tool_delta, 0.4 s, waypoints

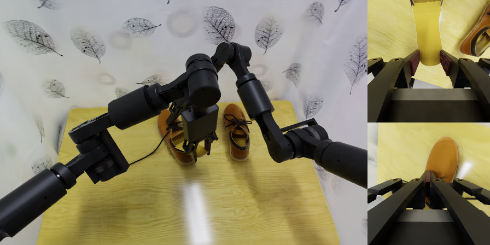R -54 813 528, -49 87 -11, 73 47 50, 0. L 55 736 349, 6 99 -10, 87 -1 49, 42. Camera 892, 0 84 54, 100 0 0

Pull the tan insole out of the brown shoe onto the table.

L482496422500499500493
